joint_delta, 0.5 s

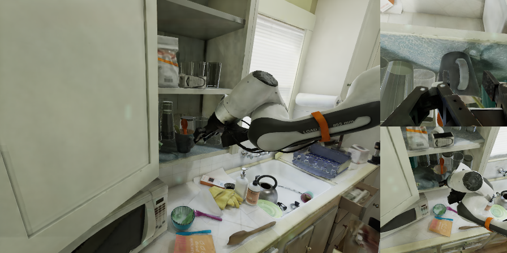R joints 8 -18 3 -129 -28 150 40, 607 87 460, 68 -12 -73, 18 98 0, 44. Camera 228 572 688, 65 -71 -27, -73 -68 5

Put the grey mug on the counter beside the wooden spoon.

R501529497522526496466499
